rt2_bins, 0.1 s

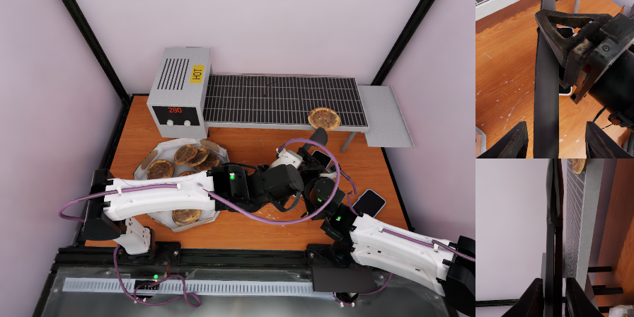R 256 -170 228, 99 12 -3, -3 4 -100, 14. L 150 -102 258, 57 -47 -68, -62 -78 2, 40. Camera -147 1 851, 52 2 -85, 2 -100 -2

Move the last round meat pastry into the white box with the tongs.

0 128 128 128 128 128 128 255 128 128 128 128 128 128 142
